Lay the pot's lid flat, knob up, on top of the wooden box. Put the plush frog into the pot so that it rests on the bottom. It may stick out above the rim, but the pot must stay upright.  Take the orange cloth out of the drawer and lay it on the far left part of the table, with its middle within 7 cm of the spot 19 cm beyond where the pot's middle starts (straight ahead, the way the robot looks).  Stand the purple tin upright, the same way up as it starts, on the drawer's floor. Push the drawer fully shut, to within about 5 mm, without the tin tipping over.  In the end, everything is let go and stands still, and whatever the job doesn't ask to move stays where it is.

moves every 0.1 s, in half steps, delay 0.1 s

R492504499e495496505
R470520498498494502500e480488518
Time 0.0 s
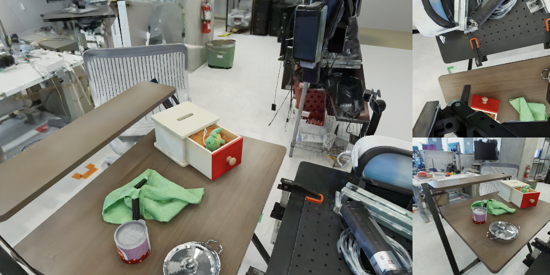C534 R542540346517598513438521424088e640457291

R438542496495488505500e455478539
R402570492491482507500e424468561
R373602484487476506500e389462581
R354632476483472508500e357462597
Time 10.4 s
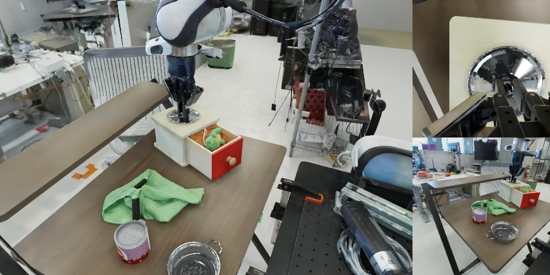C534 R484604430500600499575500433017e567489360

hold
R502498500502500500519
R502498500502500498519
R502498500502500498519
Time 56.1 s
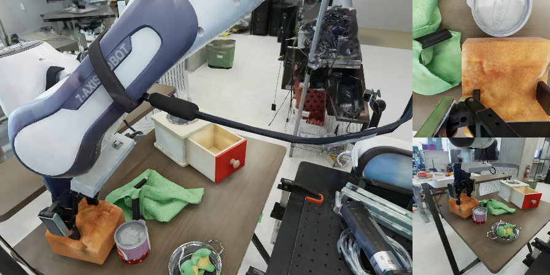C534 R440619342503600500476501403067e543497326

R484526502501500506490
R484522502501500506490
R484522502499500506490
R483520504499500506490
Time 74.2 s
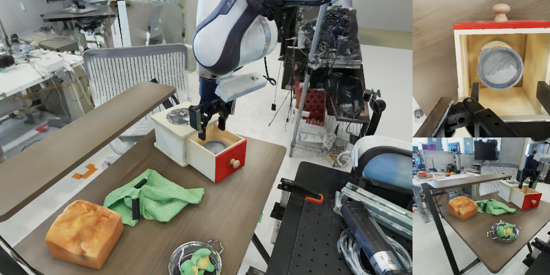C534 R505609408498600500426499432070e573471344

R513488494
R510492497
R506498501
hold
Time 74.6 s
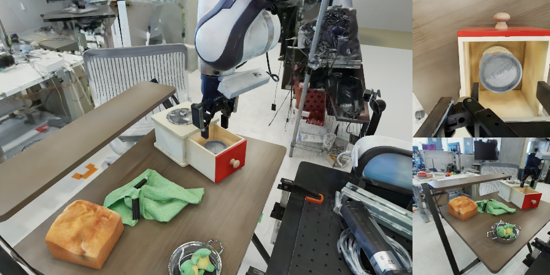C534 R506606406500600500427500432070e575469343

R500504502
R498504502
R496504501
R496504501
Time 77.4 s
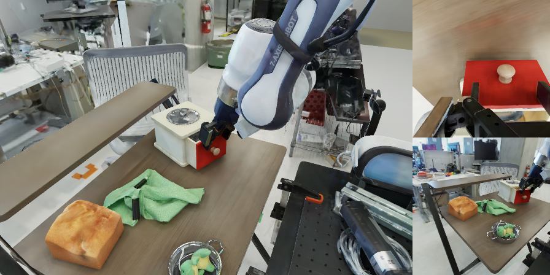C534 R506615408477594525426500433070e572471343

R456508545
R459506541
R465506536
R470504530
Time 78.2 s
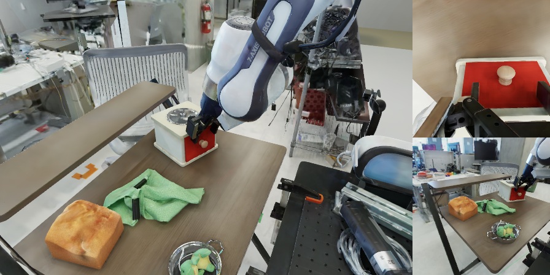C534 R498616416478594525425500434070e569476347

R500490500500496500517
R507476493500498500517
R521456478500498500515
R533436462500498500505
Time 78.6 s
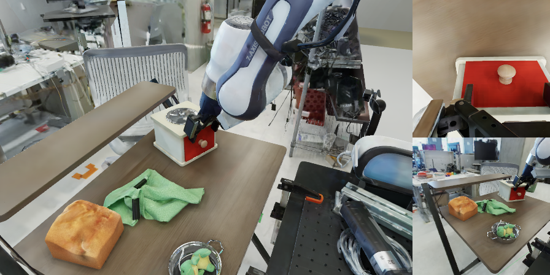C534 R498616417477594525426500433085e570475348

R542424451
R551416444
R552424442
R551434444
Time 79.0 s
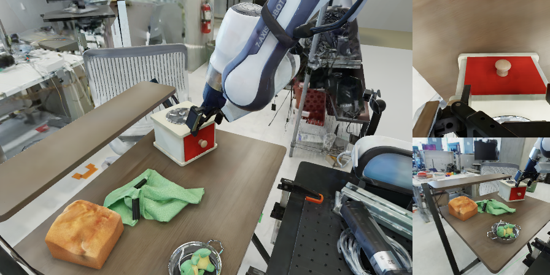C534 R500608414476594525426500432088e574470344

R544450451
R539462459
R532476470
R527484475
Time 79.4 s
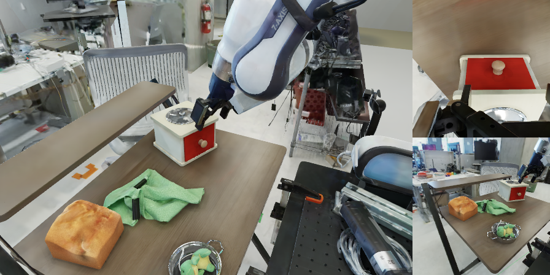C534 R503602410476594525427499432088e579465340

R523488481
R520490482
R518490482
R518490482
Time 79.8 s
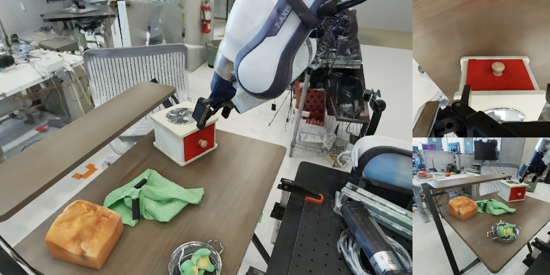C534 R504601409476594525427499432088e580464339

R516490484
R512490487
R507494493
R502498498
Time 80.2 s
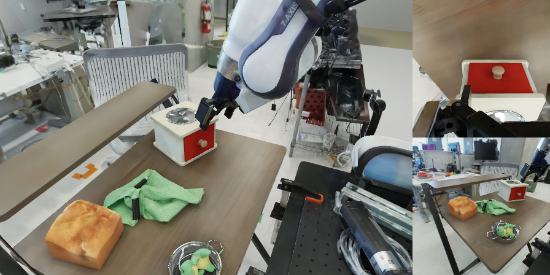C534 R506600407477594525427500432088e582463337

hold
R498504504
R496504503
R496504503
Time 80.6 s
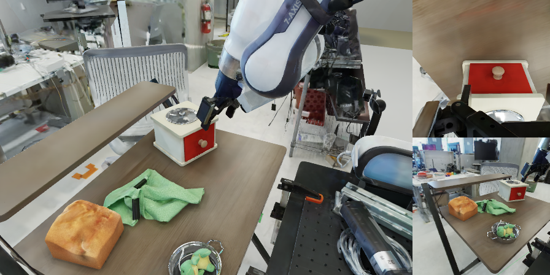C534 R507600407477594525427500432088e582462337

R496504503
R496504503
R496504503
R496504503
R496504503
R496504503
R496504503
R496502503
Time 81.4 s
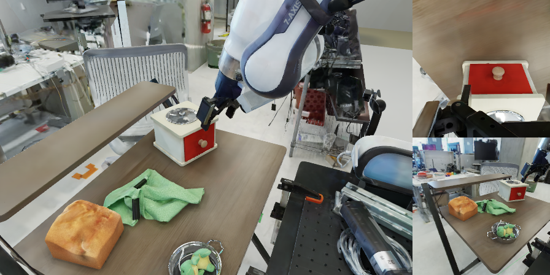C534 R507600407477594525427500432088e582462337

hold
hold
hold
hold
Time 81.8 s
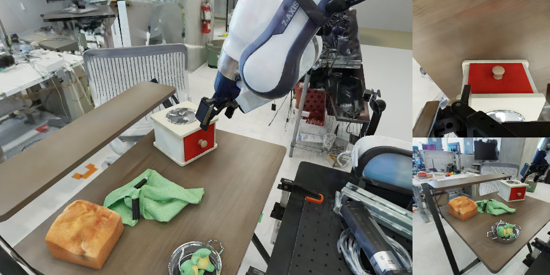C534 R506600407477594525427500432088e582463337

hold
hold
hold
hold
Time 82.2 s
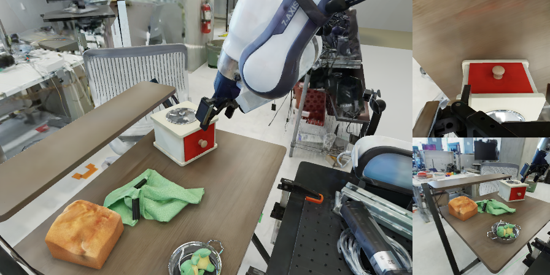C534 R506600407477594525427500432088e582463337

done
